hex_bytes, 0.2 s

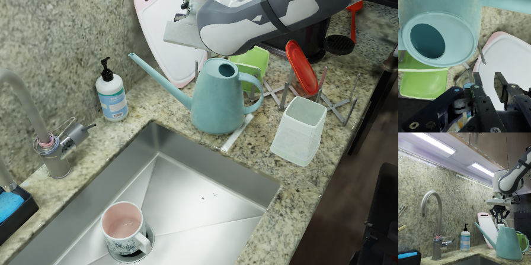R 8 507 739, -3 90 43, -97 -12 20, 22. Camera 871, 0 74 67, 100 0 0

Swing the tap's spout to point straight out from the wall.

8BE86776A7C97E37A0B42
